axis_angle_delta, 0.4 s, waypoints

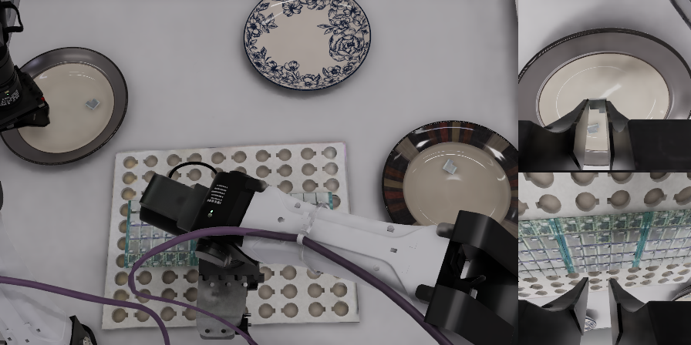R 201 112 89, 6 11 -99, -4 99 11, 22. L 398 449 59, -12 24 -96, 76 65 7, 17. Camera -2 5 854, 36 9 -93, 4 -100 -8

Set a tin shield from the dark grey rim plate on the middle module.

right position: 0.0 -5.7 3.1; rotation: -0.02 0.31 -0.95 27.5; gripper: 2.2
left position: -5.2 -9.5 4.2; rotation: 0.04 -0.04 -1.00 30.9; gripper: 1.2
